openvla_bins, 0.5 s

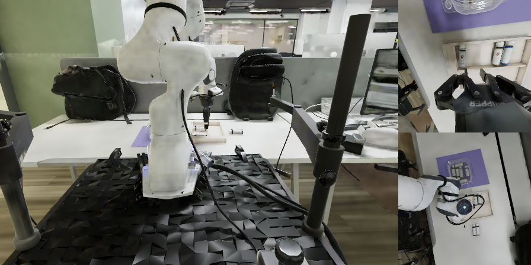R 40 -37 1192, -1 95 32, 10 -32 94, 42. Camera 443, 0 -94 -35

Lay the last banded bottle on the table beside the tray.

112 137 125 128 128 128 123
